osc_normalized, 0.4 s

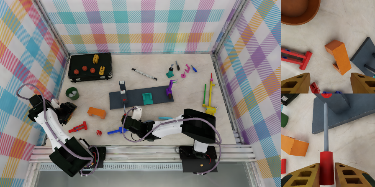R 188 94 70, 65 52 -56, 11 -79 -60, 16. L 188 379 151, 44 -19 -88, 70 -54 46, 48. Camera -163 1 960, 50 1 -87, -1 -100 -1

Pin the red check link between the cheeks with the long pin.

[0.000, 0.000, 0.000, 0.000, 0.000, 0.000, 1.00, -0.083, 0.044, -0.108, -0.092, 0.202, 0.380, -0.04]
